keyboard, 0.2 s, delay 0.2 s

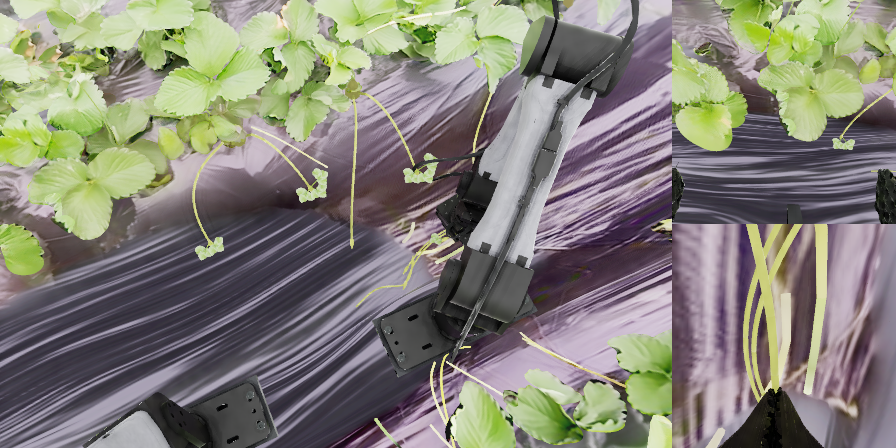R 240 895 284, 2 100 3, 53 1 -85, 2. L -345 321 158, -19 89 42, 91 -1 42, 94. Camera 1127, -1 95 32, 100 1 0

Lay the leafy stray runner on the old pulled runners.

R> x2
